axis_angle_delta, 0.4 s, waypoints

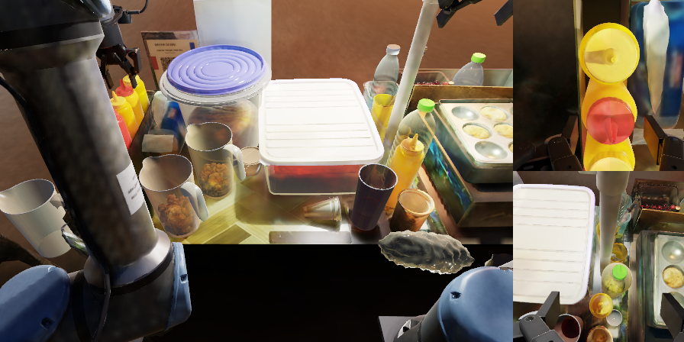R 372 -335 430, 52 4 -85, 7 -100 -1, 88. L 611 377 202, 0 0 -100, 0 -100 0, 60. Camera -170 -18 628, 72 4 -69, 2 -100 -3

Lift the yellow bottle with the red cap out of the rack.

right position: 0.6 2.6 -0.2; rotation: 0.25 -0.65 0.72 4.0
left position: -0.1 0.0 -1.6; rotation: -0.46 0.86 0.22 0.2; gripper: 5.6
